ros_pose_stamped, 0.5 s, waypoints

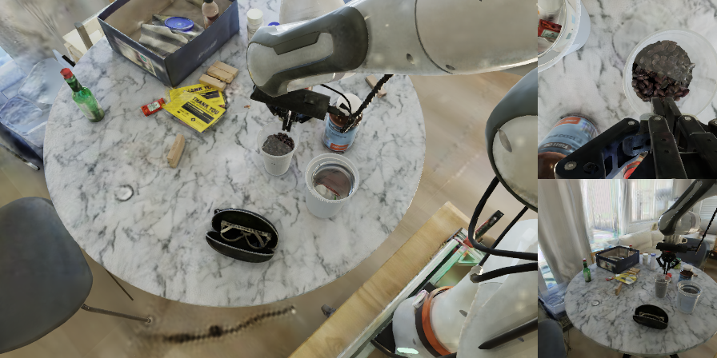R 504 -62 152, -4 13 -99, 86 51 3, 8. Camera 163 288 844, 34 -29 -89, -65 -76 0
pose: {position: {x: 0.5041, y: -0.0619, z: 0.1515}, orientation: {x: -0.495, y: -0.867, z: -0.045, w: 0.049}}
gripper: {position: 0.0080}

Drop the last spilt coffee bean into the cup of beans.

pose: {position: {x: 0.5073, y: -0.0606, z: 0.1474}, orientation: {x: -0.504, y: -0.862, z: -0.040, w: 0.036}}
gripper: {position: 0.0002}
